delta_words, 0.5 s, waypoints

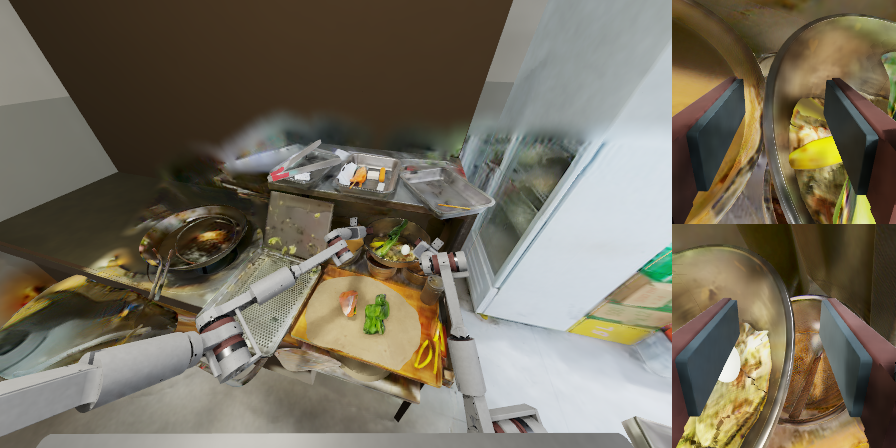R 343 595 603, 39 55 74, 72 32 -62, 43. L 115 614 730, 41 54 73, 91 -33 -26, 43. Base. Head 0 38. Camera 787, 0 62 78, 100 0 0

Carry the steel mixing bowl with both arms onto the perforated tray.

R right 2 down 56 away 20 tipnear 1 tipright 1 open 1 L right 9 down 35 away 15 tipaway 1 tipleft 1 open 1 E500499
